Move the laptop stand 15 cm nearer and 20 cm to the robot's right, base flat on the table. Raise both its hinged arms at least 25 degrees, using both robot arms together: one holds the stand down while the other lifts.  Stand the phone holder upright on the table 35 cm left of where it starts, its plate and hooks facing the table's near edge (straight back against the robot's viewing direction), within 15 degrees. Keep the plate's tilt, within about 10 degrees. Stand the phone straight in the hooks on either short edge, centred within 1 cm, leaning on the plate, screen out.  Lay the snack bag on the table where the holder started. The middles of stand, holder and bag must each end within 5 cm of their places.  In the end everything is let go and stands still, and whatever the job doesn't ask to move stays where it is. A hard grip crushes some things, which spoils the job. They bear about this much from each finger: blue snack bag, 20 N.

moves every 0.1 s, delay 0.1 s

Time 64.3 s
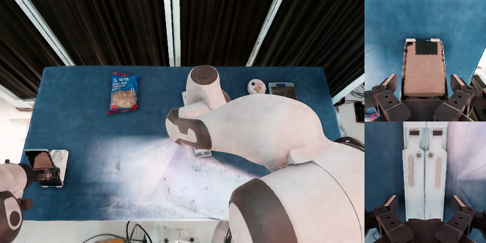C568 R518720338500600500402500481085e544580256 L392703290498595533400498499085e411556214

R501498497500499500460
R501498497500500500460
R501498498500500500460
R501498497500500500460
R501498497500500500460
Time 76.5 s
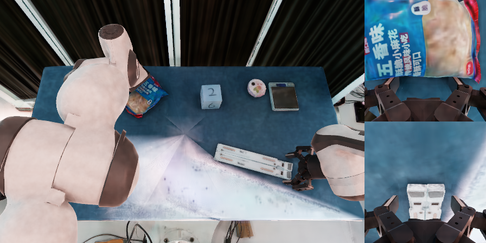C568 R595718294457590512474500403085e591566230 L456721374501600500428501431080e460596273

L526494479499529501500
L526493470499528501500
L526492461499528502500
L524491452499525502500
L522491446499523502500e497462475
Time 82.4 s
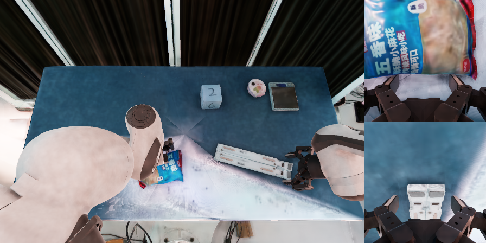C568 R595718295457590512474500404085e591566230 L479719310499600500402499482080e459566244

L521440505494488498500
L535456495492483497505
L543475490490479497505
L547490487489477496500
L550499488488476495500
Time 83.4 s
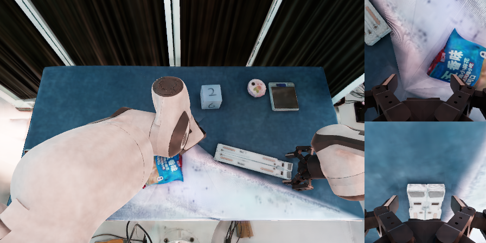C568 R595718295457590512474500404085e591566230 L506705311511599487422500437085e462565240

L555503494489475491500
L555502493490475490500
L556501494491475490500
L556501494492475489500
L556501496493475489500
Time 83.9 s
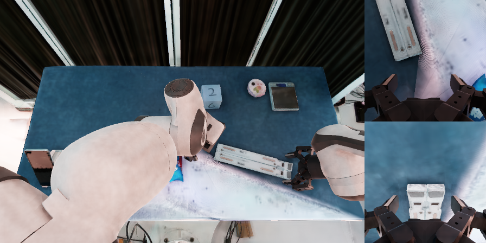C568 R595718294457590512474500404085e591566230 L524707309526595483446500416085e467569243

L541500498495482491500
L535507499497485492500
L530510500497486493500
L529513500498487493500
L524510500498490494500e503510512
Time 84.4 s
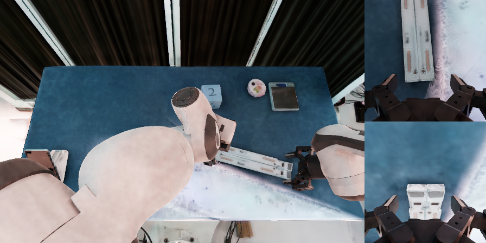C568 R595718294457590512474500404085e591566230 L537710308537592486466499406085e471572244

L518511501499494495500e502510513
L512509502499496496500
L509508503499497496500
L508507503499498496500
L508506503499498496500
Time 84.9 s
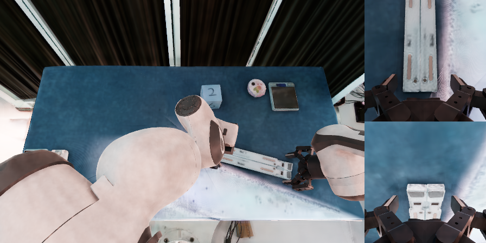C568 R595718294457590512474500404085e591566230 L540715308539591488473499404085e473576247

L508506502500499496500
L508506502500500496500
L508504502500500496500
L508501502500500496500
L508498502500501496500
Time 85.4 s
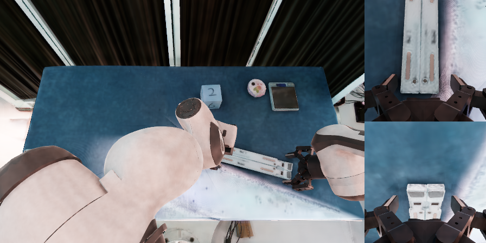C568 R595718294457590512474500404085e591566230 L540719308539591488475498403085e474578249

L508496502500501496500
L508495502500501496500
L507495501500501496500
L506496501500501496500
L503498500
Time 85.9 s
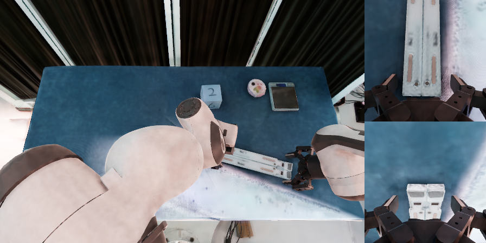C568 R595718294457590512474500404085e591566230 L542719308541591488474499403085e474578250

hold
hold
hold
hold
hold
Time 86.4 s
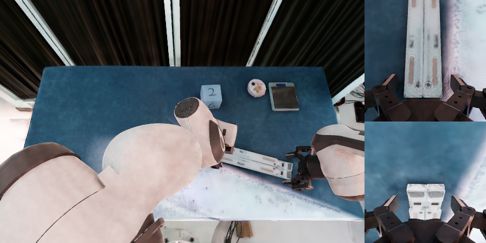C568 R595718294457590512474500404085e591566230 L542718308543590488474499404085e473578251

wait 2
R500502499 L502499500
R500504499 L503499500
R500504499500500500460 L503499500500499500460
R500504499500500499460 L503499500500499500460
R501503500500500499460 L502499499500499500460
R501503501500500499460 L501499500500499501460
R501503501500500499460 L501499500500500501460
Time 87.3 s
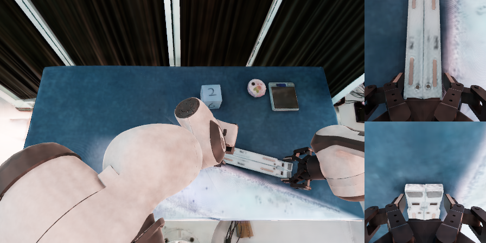C568 R594719294457590511474500404059e591566230 L543718308543589488474499403060e473578251

R501503501500500499460 L501500500500500501460
R501503501500500499460 L501500500500500501460
R501503501500500500460 L501500500500500501460
R501503501
R501503501
R500503501
R500503501
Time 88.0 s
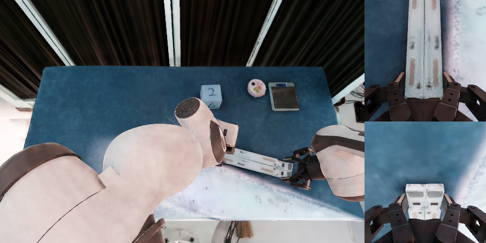C568 R594719294457590511474500403055e591566230 L543718308543590488474499403057e474578250

R500508501
R500513501
R500513501 L500494500501500503490
R500513501 L500488500502500506490
R500513501 L501477499503500511490
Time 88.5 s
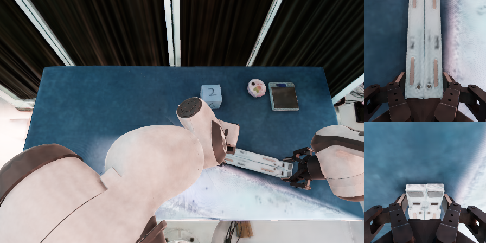C568 R595719294457590511474500404056e591566230 L543718308541591488474499404057e474578249

R500513501 L502466499504499515490
R500513500 L504457497505499517490
R499513500 L506452496506499518490
R499513500 L508451495506499518490
R498513500 L511452494505499519490
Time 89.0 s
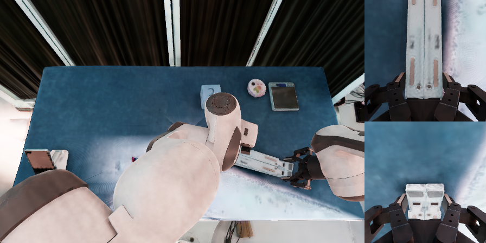C568 R595719294458590512473500404056e591566230 L544708309519598494473500404057e479574240

R498513500 L513454493504499518490
R498513500 L515456493504498517490
R498513500 L515461493504499516490
R498513500 L515465493503499514490
R498513500 L510477495502498509490
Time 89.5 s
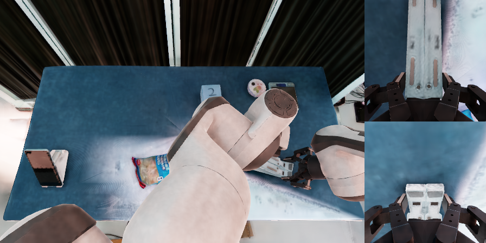C568 R595719294458590512473500404056e591566230 L549693307495600502473501404057e482572231

R498513500 L504488497500498505490
R498513500 L499498498499498502490
R498513500 L497502500
R498509500500500501529 L496502500498499501528
R498505500500500501529 L496502500498499501528
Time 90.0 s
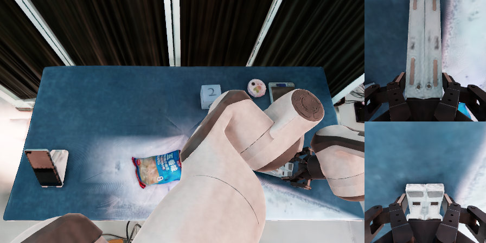C568 R595719294458590511474500404056e591566230 L552688306489599504473501404057e483572228

R507482498500500501529 L488480502498499501528
R516458496500500501521 L481456504498499500521
R522444494501500501513 L477451506499500500512
R525438494 L475452503
R522443493 L475463499
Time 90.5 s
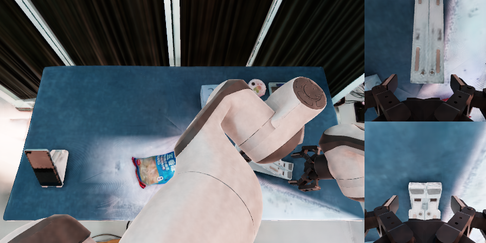C568 R599712293458590511474500403085e588563226 L549681309487599504476500403085e481570228

R517453493 L478475496498503499500
R509467494 L481486493498503499500
R505476496 L480489493498504500500
R502482497 L479489493498504500500
R502484498 L479488494498504499500
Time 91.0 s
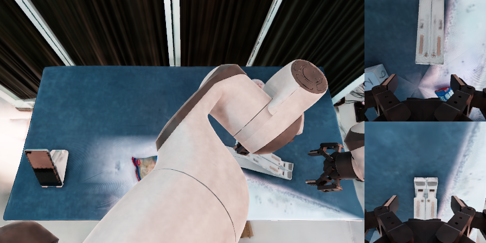C568 R605700292459590512474501404085e581558219 L544672311487599504478501402085e475566227

R502485498 L480487494498504499500
R502485499 L480487493498504499500
R502485499 L481488493498504499500
R502485500 L482489493498505499500
R501486500 L483491493498505499500
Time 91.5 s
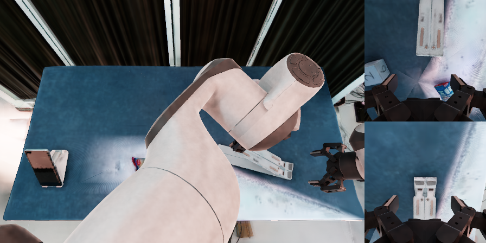C568 R606698291459590512474501404085e580557218 L541669312487599504478501402085e473565227

R500487500 L484493493498505499500
R500488500 L485494492498505499500
R499489500 L486495492498504499500
R499490500 L488496492498504499500
R499490500 L489496492498504499500
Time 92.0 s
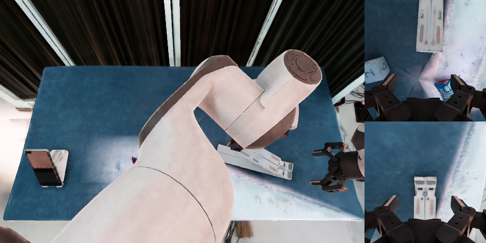C568 R607697291459590512474501404085e579557218 L540667312487599504478501402085e471564226

R500491500 L489497492498505499500
R500494500 L489497492498505499500
R500497500 L490497493499504499500
L493497495
L498498496
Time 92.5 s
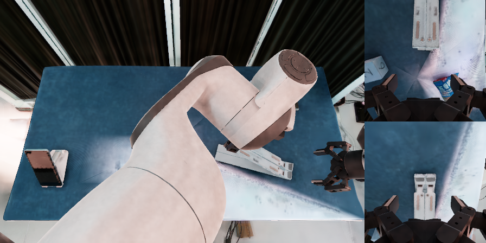C568 R607694291457590512474500403085e578557217 L537667311487599503475499403085e469563226

L501500498
L504502500
L504503502
L504503504
L502502504
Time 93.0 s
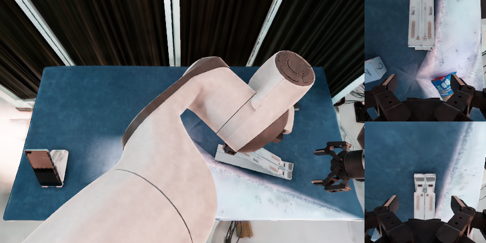C568 R607694291457590512474500403085e578556217 L536666309488599502474499404085e467561225

L502502504
L501502503
L501502503
L501502502
L501502502
L502501502
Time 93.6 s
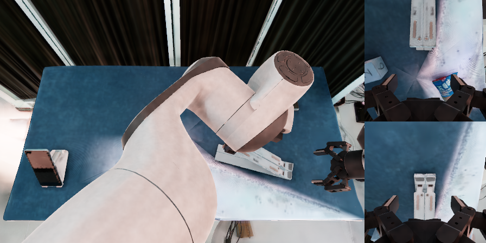C568 R607694291457590512474500403085e578557217 L536666310488599503474500403085e467561225

L502500501
L502499501
L502498501
L502498501
L502499501
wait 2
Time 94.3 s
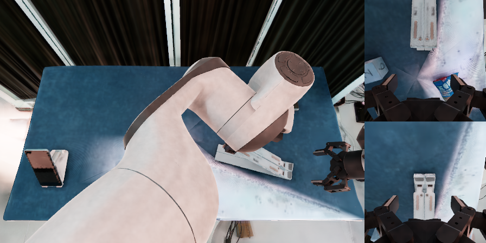C568 R607694291457590512474500403085e578557217 L537666310488599503474500404085e468562225

hold
hold
hold
hold
hold
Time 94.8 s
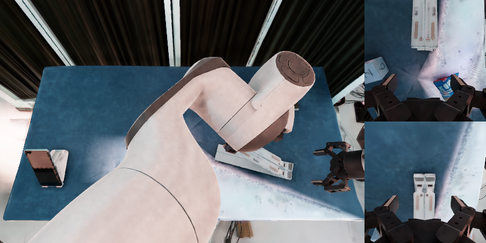C568 R607694291457590512474500403085e578557217 L537667310488599503474500403085e468562225

hold
hold
hold
hold
hold
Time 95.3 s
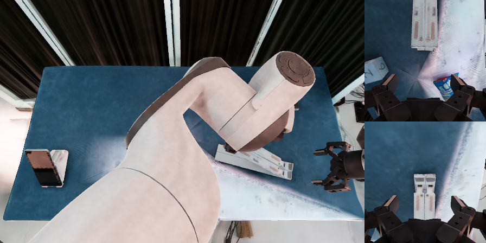C568 R607694291457590512474500404085e578557217 L537667310488599503474500403085e468562225

hold
hold
hold
hold
hold
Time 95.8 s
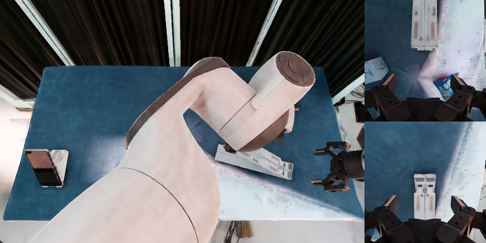C568 R607694291457590512474500404085e578557217 L537667310488599503474500403085e468562225

done
